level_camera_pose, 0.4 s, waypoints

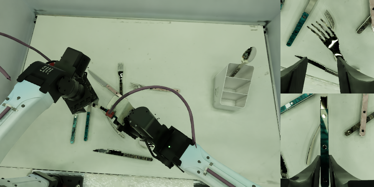R -62 630 85, -69 61 39, 51 4 86, 12. L -184 615 139, -2 99 11, 85 -4 52, 44. Camera 749, -1 96 28, 100 1 0
R484657271431561539551504586012 L454654285498599511585496552044

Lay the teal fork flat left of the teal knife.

R476655271439561551564500577000 L459648284508599493566500575050
